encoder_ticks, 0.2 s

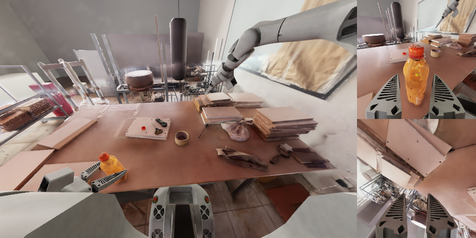R joints 50 -38 -125 -78 -86 46 -3, 628 -214 259, 61 11 -78, -56 76 -33, 74. L joints 147 4 -46 -141 -27 5 -47, 116 321 102, 80 -38 -46, -43 -90 0, 111. Base. Camera -107 25 566, 78 0 -63, 0 -100 0
2614,1614,628,1157,1065,2566,2013,74,3724,2096,1527,439,1744,2100,1512,111,0,0,2048

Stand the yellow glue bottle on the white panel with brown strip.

2614,1614,628,1157,1065,2566,2013,75,3722,2097,1528,442,1747,2098,1511,101,0,0,2048
